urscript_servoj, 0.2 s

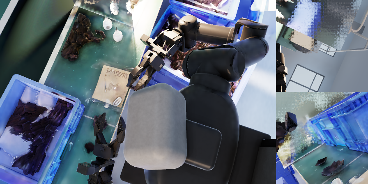R joints 42 -39 -20 -107 -158 67 -26, 226 -175 170, 36 91 -21, -52 0 -85, 44. L joints 15 39 -28 -116 47 0 -49, 256 -35 206, 14 -97 20, -91 -4 41, 73. Camera 129 35 1084, 7 -21 -98, -94 -33 0
servoj([0.7245, -0.6805, -0.3438, -1.8653, -2.7529, 1.1726, -0.4540]) # right
rq_move(135) # right
servoj([0.2546, 0.6771, -0.4808, -2.0249, 0.8272, 0.0037, -0.8533]) # left
rq_move(53) # left

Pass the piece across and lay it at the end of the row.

servoj([0.6265, -0.6892, -0.2550, -1.8557, -2.7470, 1.1781, -0.4266]) # right
rq_move(164) # right
rq_move(52) # left
